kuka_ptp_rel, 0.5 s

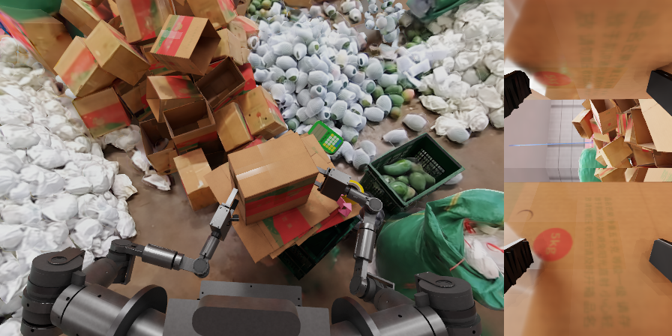R joints 116 -85 -57 -69 73 78 2, 592 -218 915, 46 89 0, 0 0 -100, 96. L joints 58 74 1 -93 57 81 -5, 455 83 914, 94 -35 0, 0 0 -100, 96. Camera -32 -8 2031, 49 2 -87, 6 -100 1

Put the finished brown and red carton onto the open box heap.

R: PTP_REL {A1 1.24, A2 1.22, A3 -2.04, A4 -8.22, A5 -7.00, A6 1.04, A7 15.69}
R: GRIP(95.9)
L: PTP_REL {A1 -2.01, A2 -0.13, A3 -4.54, A4 -6.83, A5 -9.48, A6 -1.88, A7 4.18}
